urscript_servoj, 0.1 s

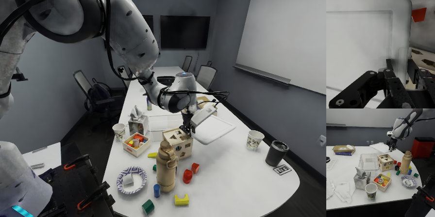R joints -27 39 12 -108 -16 160 -87, 672 -168 202, 24 -5 -97, -96 12 -24, 29. Camera 158 -478 657, 61 64 -46, 72 -69 0
servoj([-0.4628, 0.6727, 0.2090, -1.8797, -0.2841, 2.7858, -1.5247])
rq_move(170)

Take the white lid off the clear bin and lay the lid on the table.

servoj([-0.6951, 0.6961, 0.3152, -1.8718, -0.2520, 2.8005, -1.7994])
rq_move(255)
